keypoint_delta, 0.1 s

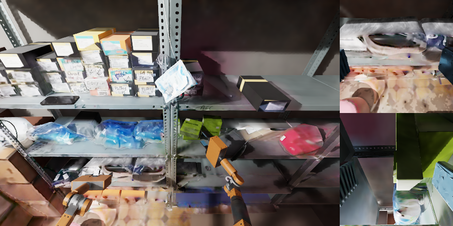R 212 649 633, -38 0 92, 0 100 0, 73. L -386 803 479, 1 67 75, 100 -2 1, 88. Base. Camera 385, 0 59 81, 100 -1 0

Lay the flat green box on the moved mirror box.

R501504500499506501501497500 L500504500 B500500500
